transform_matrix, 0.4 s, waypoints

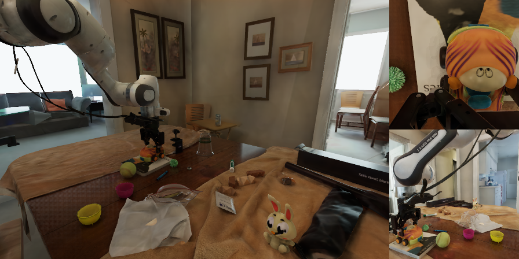R 628 321 59, 0 0 -100, -21 98 0, 73. Camera 213 -468 385, 63 73 -25, 76 -65 0
matrix: -0.978 -0.210 -0.003 0.628 -0.210 0.978 0.001 0.321 0.002 0.002 -1.000 0.059; gripper: 0.073

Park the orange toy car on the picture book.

matrix: -0.978 -0.210 0.001 0.634 -0.210 0.978 0.003 0.322 -0.002 0.003 -1.000 0.056; gripper: 0.033
